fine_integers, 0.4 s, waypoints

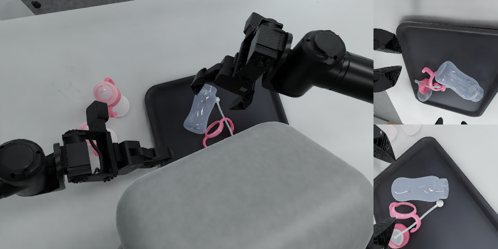R 318 -73 130, -13 32 -94, -50 -84 -22, 92. L 192 69 119, -6 -64 -76, 20 -76 62, 21. Camera 148 25 826, 17 -3 -98, -17 -99 0
31845,-7345,12975,-27512,7046,2993,9240,19151,6868,11911,24356,2145,-1659,2123

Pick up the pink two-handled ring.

31818,-7259,12987,-27512,7030,2998,9240,20611,-3123,4284,24927,6464,-3141,2073
